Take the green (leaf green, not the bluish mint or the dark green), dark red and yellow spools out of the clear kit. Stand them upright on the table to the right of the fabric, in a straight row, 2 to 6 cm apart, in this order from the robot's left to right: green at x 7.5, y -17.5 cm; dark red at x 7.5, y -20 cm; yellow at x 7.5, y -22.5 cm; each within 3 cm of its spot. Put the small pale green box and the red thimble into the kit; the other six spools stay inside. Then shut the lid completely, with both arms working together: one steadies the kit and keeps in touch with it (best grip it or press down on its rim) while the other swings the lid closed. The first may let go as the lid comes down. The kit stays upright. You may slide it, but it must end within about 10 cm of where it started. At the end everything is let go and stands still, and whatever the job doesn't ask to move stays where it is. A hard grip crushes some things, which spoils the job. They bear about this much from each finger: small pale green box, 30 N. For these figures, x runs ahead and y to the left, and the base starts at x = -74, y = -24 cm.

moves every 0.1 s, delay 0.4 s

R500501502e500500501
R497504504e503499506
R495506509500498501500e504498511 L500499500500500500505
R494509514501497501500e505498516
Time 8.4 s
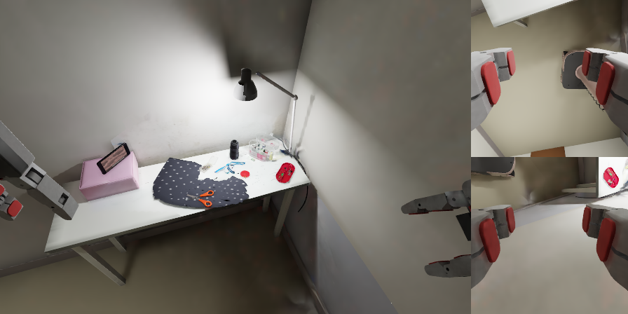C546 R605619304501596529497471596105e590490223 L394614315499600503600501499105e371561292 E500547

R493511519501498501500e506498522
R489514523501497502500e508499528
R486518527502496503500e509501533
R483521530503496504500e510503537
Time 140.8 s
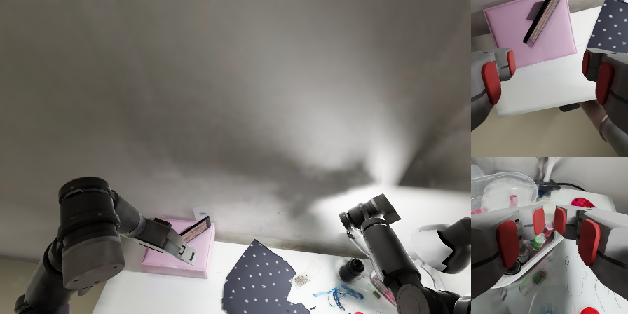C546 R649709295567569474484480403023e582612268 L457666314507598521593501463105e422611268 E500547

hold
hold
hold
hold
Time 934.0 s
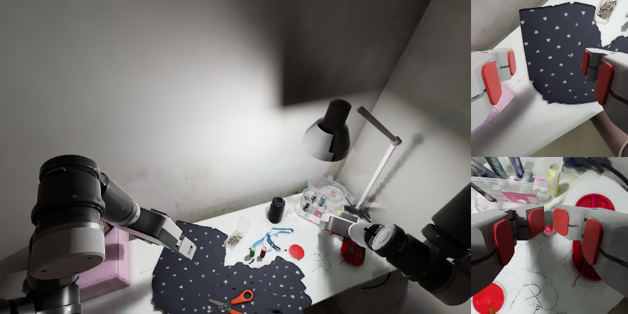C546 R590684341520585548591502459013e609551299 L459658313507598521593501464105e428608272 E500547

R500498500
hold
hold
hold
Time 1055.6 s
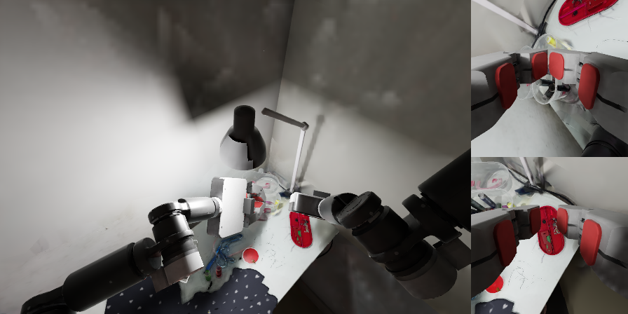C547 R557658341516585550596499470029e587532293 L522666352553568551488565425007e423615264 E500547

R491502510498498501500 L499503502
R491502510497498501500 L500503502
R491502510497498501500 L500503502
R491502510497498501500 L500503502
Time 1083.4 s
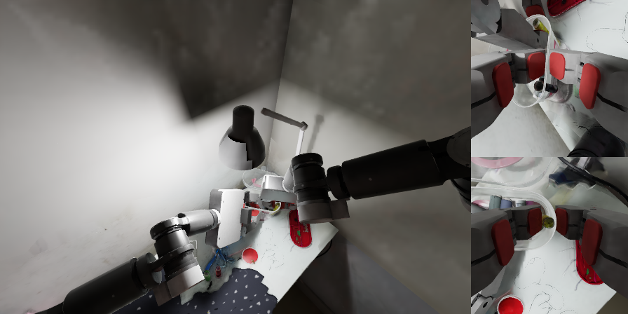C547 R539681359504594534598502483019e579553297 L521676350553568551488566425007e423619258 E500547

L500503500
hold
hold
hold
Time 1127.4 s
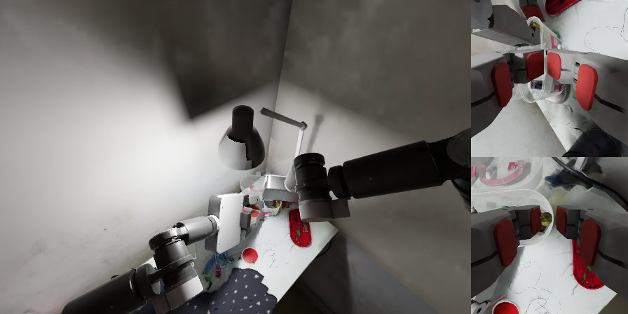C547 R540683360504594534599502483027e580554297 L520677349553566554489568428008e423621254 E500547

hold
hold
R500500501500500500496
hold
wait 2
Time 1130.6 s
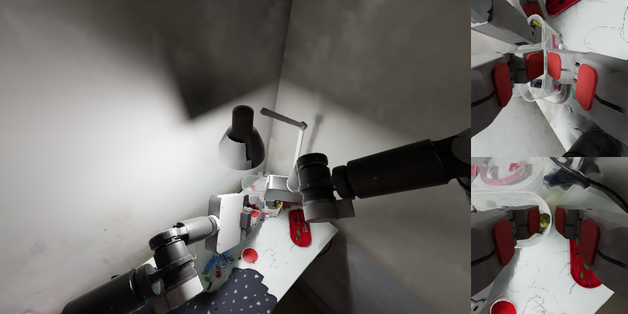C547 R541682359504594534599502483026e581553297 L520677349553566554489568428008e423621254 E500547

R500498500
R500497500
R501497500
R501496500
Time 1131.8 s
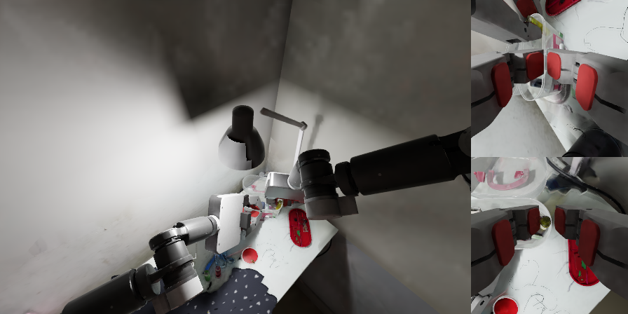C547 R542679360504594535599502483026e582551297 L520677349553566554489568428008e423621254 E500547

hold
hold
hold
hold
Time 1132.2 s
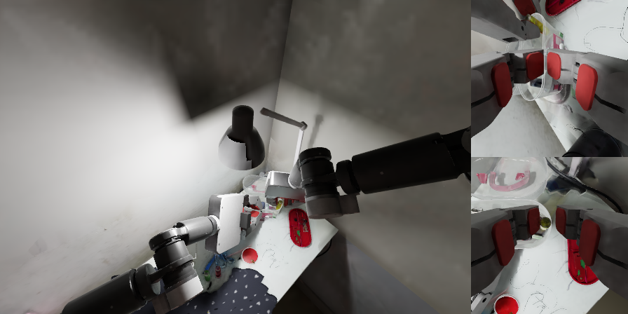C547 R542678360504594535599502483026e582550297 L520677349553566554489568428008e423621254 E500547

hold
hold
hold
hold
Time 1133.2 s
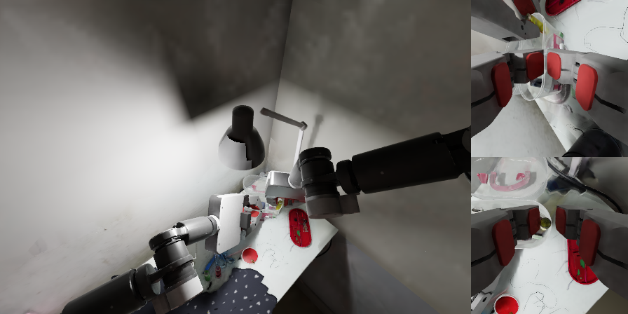C547 R542678360504594535599502483026e582550297 L520677349553566554489568428008e423621254 E500547

R501496501
R500496501
R500496500
R500497500
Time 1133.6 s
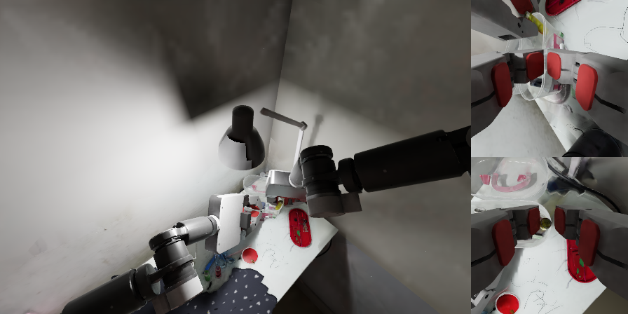C547 R542677360504594535599502483025e583549297 L520677349553566554489568428008e423621254 E500547

R501497500
R501498500
hold
hold
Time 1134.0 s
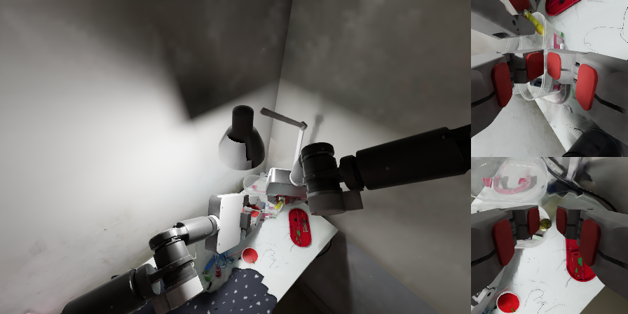C547 R542675360504594535599502483028e583548297 L520677349553566554489568428008e423621254 E500547

hold
hold
hold
hold
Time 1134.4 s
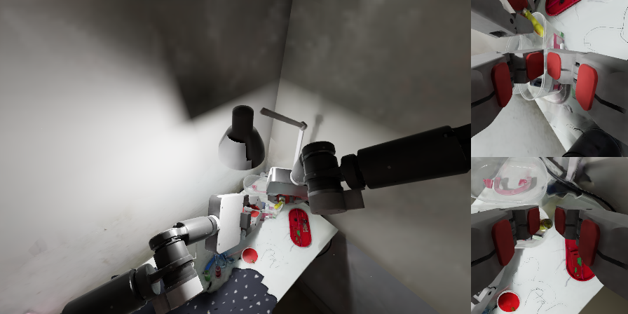C547 R542675360504594535599502483025e583547297 L520677349553566554489568428008e423621254 E500547

hold
hold
R500500500500500500484
R500500500500500500483
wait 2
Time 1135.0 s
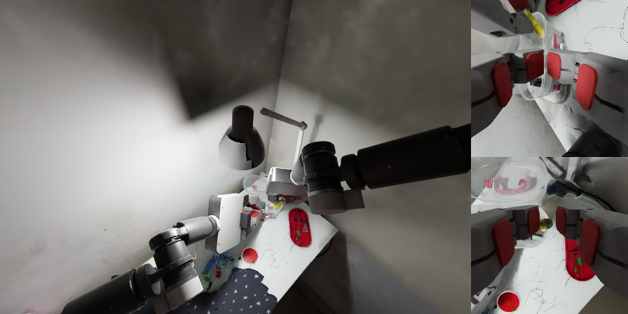C547 R542675360504594535599502483027e583547297 L520677349553566554489568428008e423621254 E500547

hold
hold
R499500499
R500499500
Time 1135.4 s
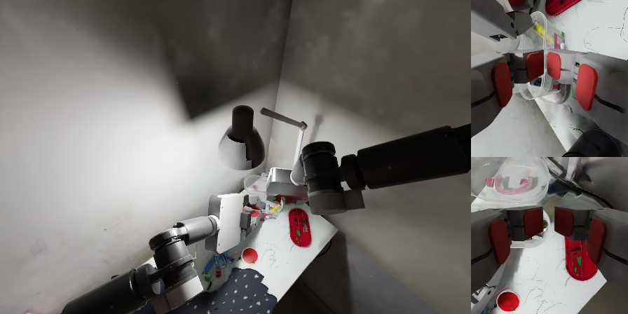C547 R542675360504594535599502483009e583547297 L520677349553566554489568428008e423621254 E500547

hold
R500499500
hold
R500499500
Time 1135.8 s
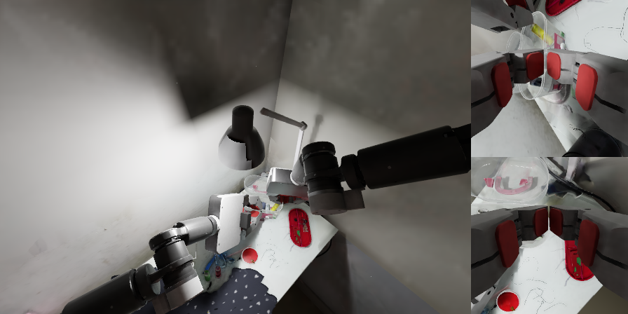C547 R543674360504594535599502483010e583547297 L520677349553566554489568428008e423621254 E500547

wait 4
R499496500500500500525
R499493500500499499525
R499495500499496500506
R498497500498494500500
R497498501498493500500
R496500501498492500500
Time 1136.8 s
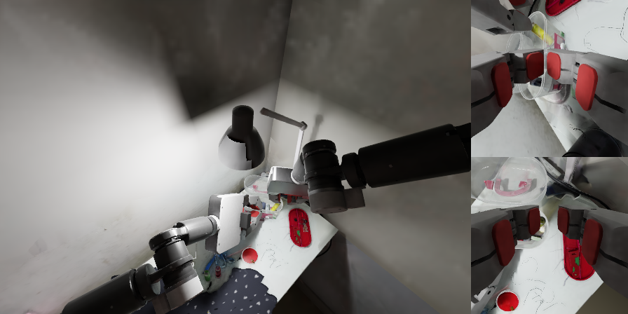C547 R543673360505594535599501483031e584546297 L520677349553566554489568428008e423621254 E500547

R498501500498494500500
R497500500498494500500
R497500501498494500500
R498501501498495501500
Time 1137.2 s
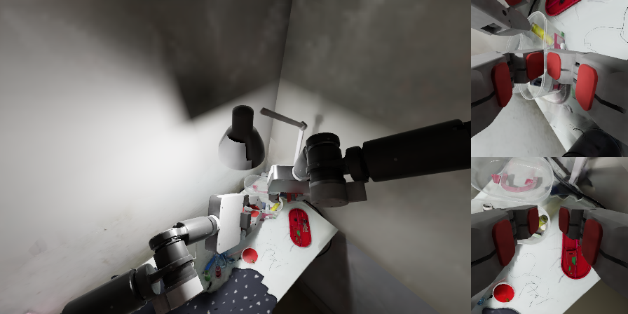C547 R542672360502595532600500494033e585546297 L520677349553566554489568428008e423621254 E500547

R498501500498495500500
R499500500498496500500
R498500500498496500500
R498501500499496500500e495496499
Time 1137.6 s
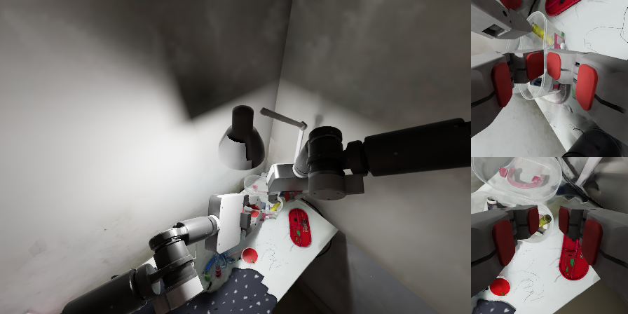C547 R540672360499596530600500504033e587547298 L520677349553566554489568428008e423621254 E500547

R498502500499496500500e495495498
R500500501499496500500
R499501501
R500502501
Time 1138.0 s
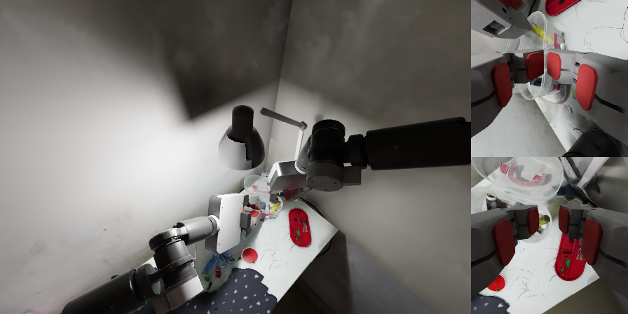C547 R541672360497596527599500510033e587548298 L520677349553566554489568428008e423621254 E500547

R500502500499499500500
R500502500e494498499
Re494495498
hold
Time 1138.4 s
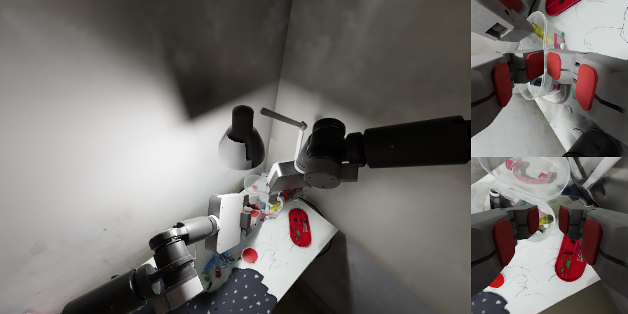C547 R540673360496597525599500515033e586548298 L520677349553566554489568428008e423621254 E500547

hold
hold
hold
R499501499
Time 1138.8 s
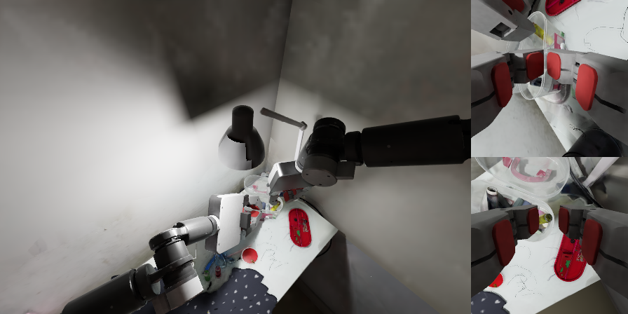C547 R540674360495597524599501515033e585547298 L520677349553566554489568428008e423621254 E500547

R498502499
R498503499
R498504499
R498504500
R499502500
R500502500
R500503500
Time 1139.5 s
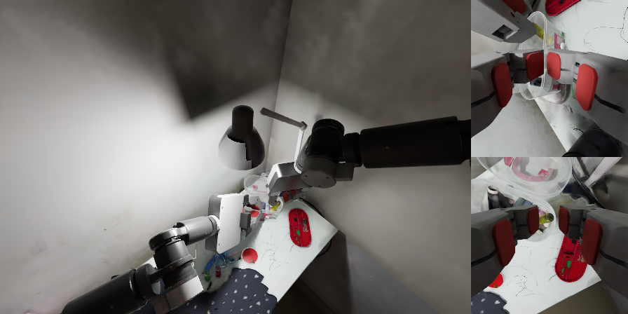C547 R539675360495597524599501516033e584548298 L520677349553566554489568428008e423621254 E500547

R500503500
R500502500
R499502499
hold
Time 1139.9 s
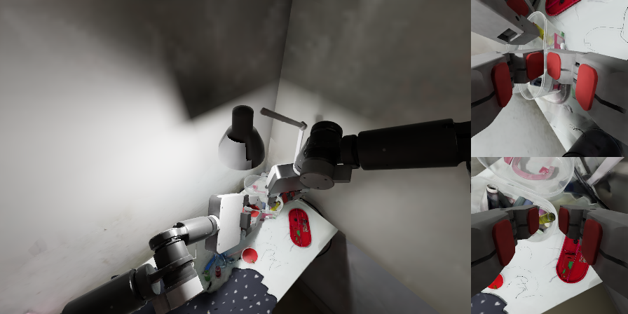C547 R539676359495597524599501516033e584549298 L520677349553566554489568428008e423621254 E500547

R500502500
R500503500
R500502500
R500502500
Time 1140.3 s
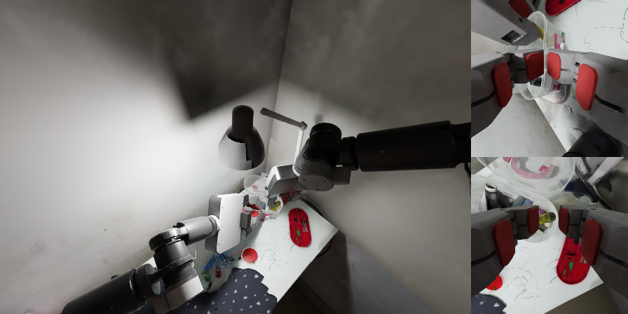C547 R539677359495597524599501516033e584549298 L520677349553566554489568428008e423621254 E500547

R500503500
R500502500
R500502499
R500503499
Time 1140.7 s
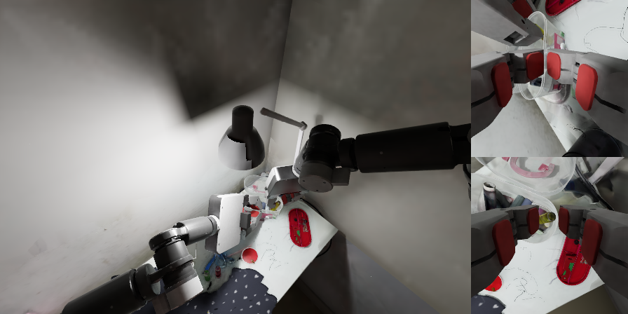C547 R539678359495597524599501516033e584550298 L520677349553566554489568428008e423621254 E500547

hold
hold
hold
hold
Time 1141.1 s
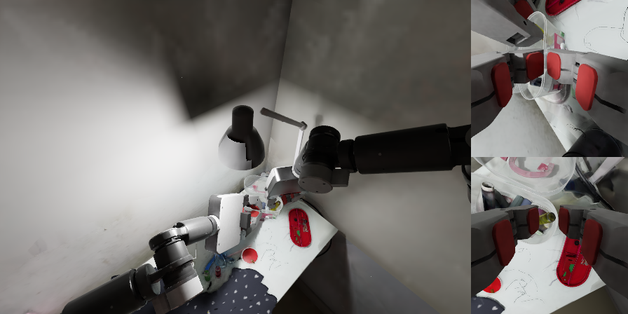C547 R539679360495597524599501515033e583550298 L520677349553566554489568428008e423621254 E500547

hold
R500502501
R500503501
R500502500
R500503500
R500504500
R501503501
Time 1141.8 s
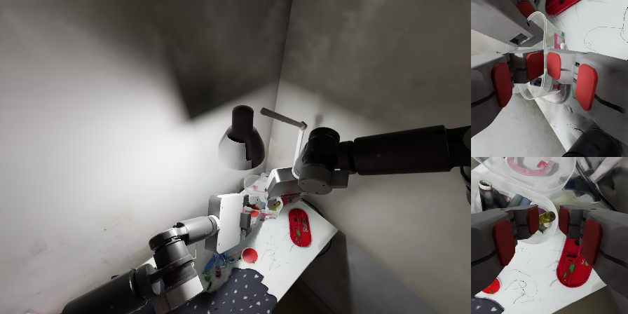C547 R539680359495597524599501515033e583551298 L520677349553566554489568428008e423621254 E500547

hold
R500502500
R500502500
R501502500
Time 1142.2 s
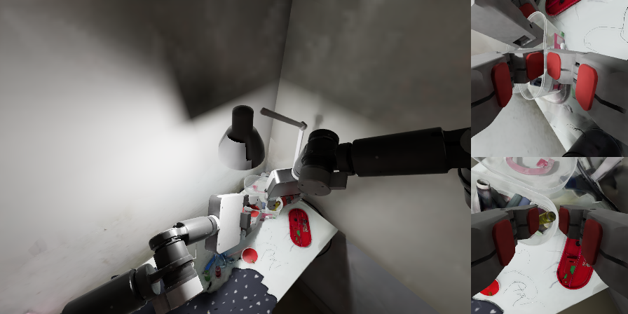C547 R539681360495597524599501515033e583552298 L520677349553566554489568428008e423621254 E500547

R501502500
R500502501
R500502501
R501502500
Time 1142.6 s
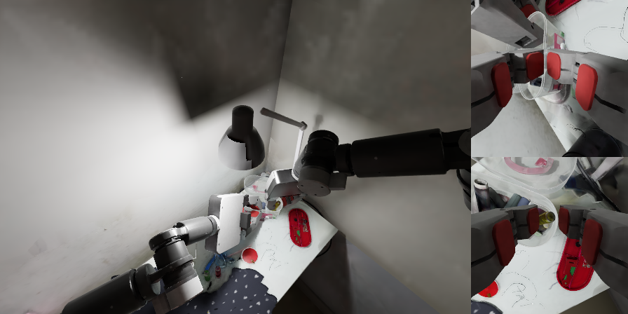C547 R539682360495597524599501515033e583553298 L520677349553566554489568428008e423621254 E500547

R501502500
R501501500
R502500500
R503500501
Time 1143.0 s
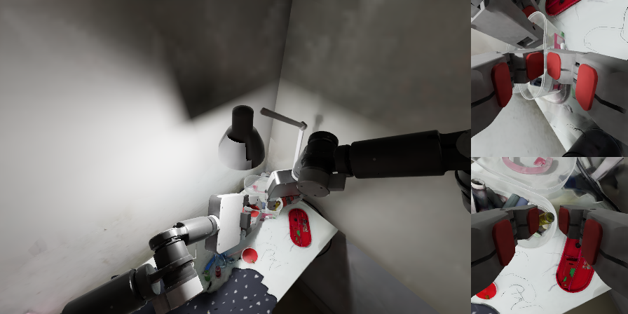C547 R539683360495597524599501515033e583553298 L520677349553566554489568428008e423621254 E500547

hold
hold
R501500500
hold
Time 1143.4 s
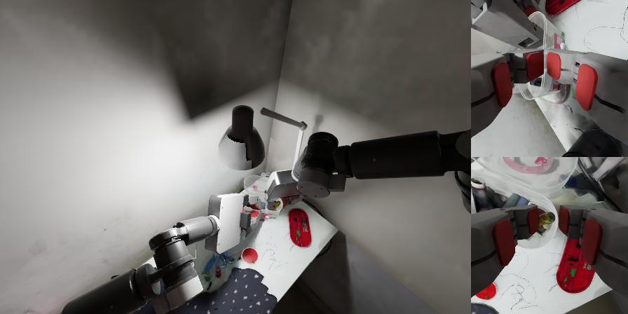C547 R539683360495597524599501515033e583554298 L520677349553566554489568428008e423621254 E500547

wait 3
R501500500
R502500500
R502500500
R502500500
R502500501
hold
hold
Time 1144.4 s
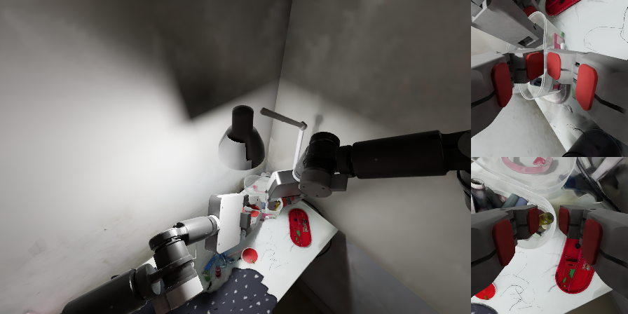C547 R540683360495597524599502515033e584553298 L520677349553566554489568428008e423621254 E500547

hold
hold
hold
R500500499500499500493
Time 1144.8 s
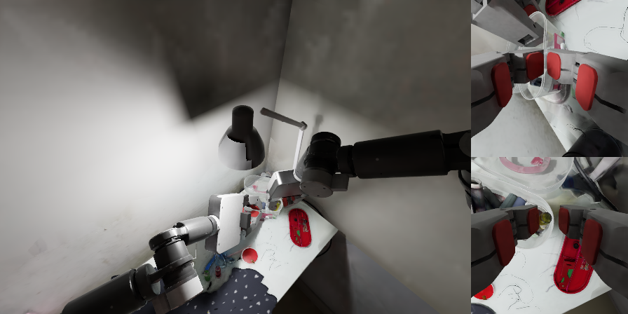C547 R541683360495597524599501516033e584553298 L520677349553566554489568428008e423621254 E500547

R500500500500499500493
hold
hold
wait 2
R500499500
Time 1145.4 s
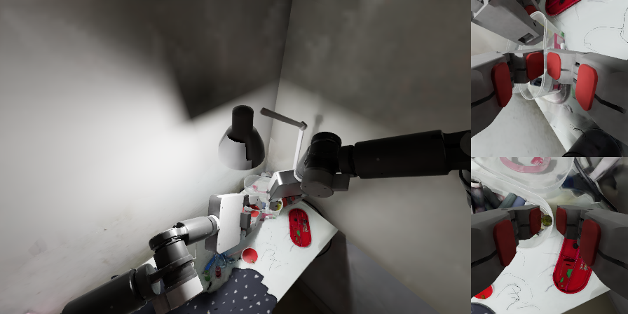C547 R541683360495597524599501516026e584553298 L520677349553566554489568428008e423621254 E500547

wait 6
R500500500500500500494
R501500500500500500494
hold
hold
hold
hold
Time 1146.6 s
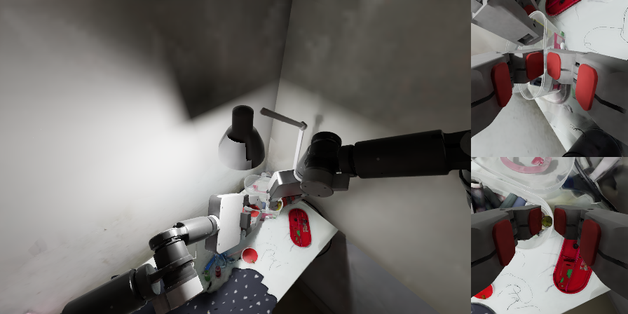C547 R541683360495597524599501516020e584553298 L520677349553566554489568428008e423621254 E500547

hold
hold
hold
hold
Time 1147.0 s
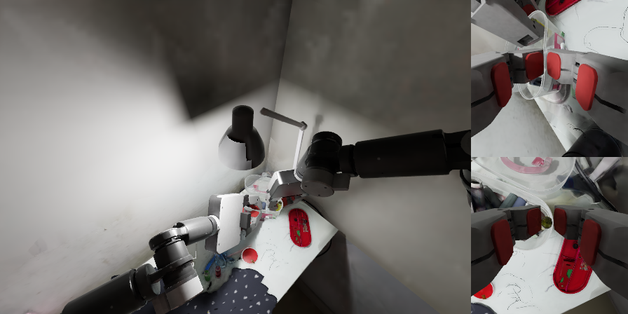C547 R541683360494597524599502516019e585553298 L520677349553566554489568428008e423621254 E500547

R501499500
R501498500
R500497500
R500496500
R500496500
R501496500
R501497500
R501498501
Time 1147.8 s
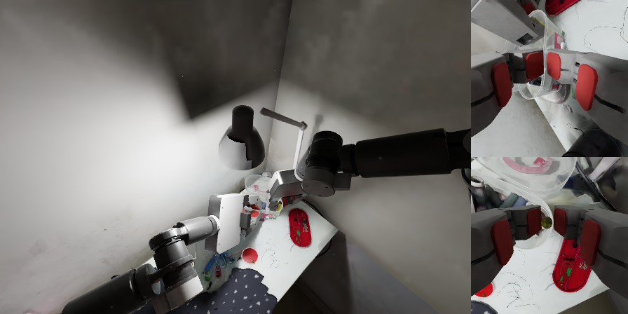C547 R541682360495597524599501517019e585553298 L520677349553566554489568428008e423621254 E500547

hold
hold
hold
hold
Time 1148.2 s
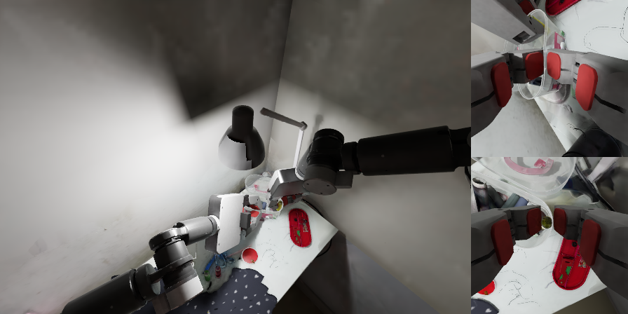C547 R541681360494597524599502517019e585552298 L520677349553566554489568428008e423621254 E500547

R500498500
R500497500
R500497500
R500497500
R500497500
R501498500
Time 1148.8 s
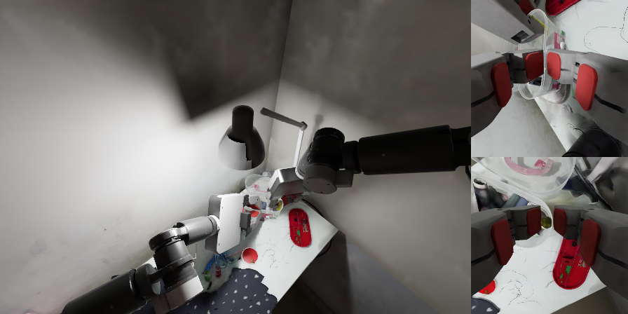C547 R541680360494597524599502517019e586551298 L520677349553566554489568428008e423621254 E500547

R501498500
R500498501
hold
hold
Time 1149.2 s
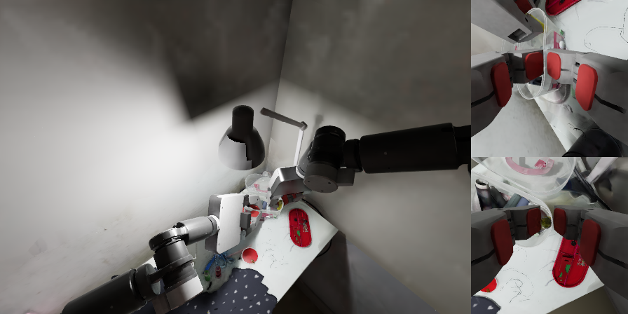C547 R541679360494597524599502517019e586550298 L520677349553566554489568428008e423621254 E500547

hold
hold
R500501500
R500502500
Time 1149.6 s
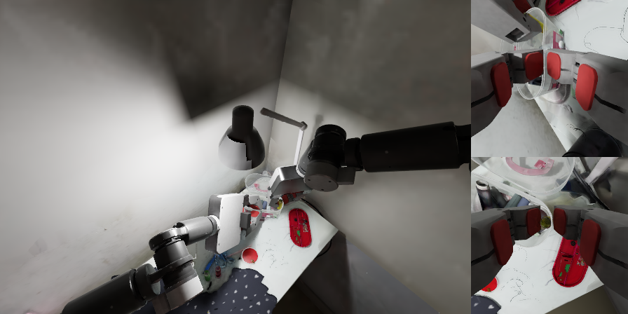C547 R541679360494597524599502517019e586550298 L520677349553566554489568428008e423621254 E500547

R500502500
R500502500
R500503500
R500502500
R500502500
R500502500
R500502499
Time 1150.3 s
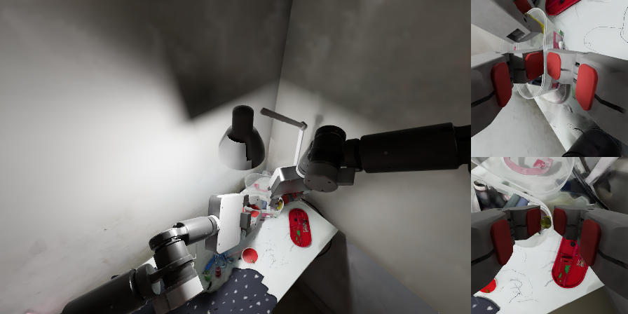C547 R541679360494597524599502517019e586550298 L520677349553566554489568428008e423621254 E500547

R499502499
R499502500
R500503500
R500503500
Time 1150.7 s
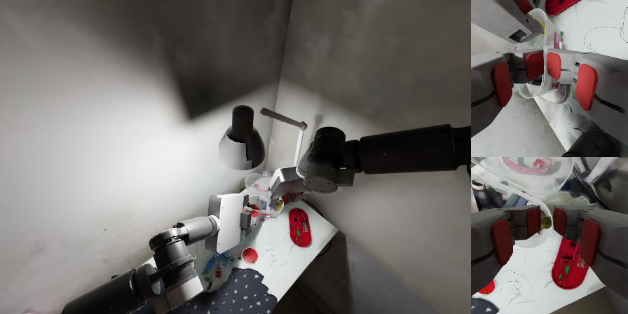C547 R541680360494597524599502517019e586551298 L520677349553566554489568427008e423621254 E500547

hold
R500501500
R500502500
hold
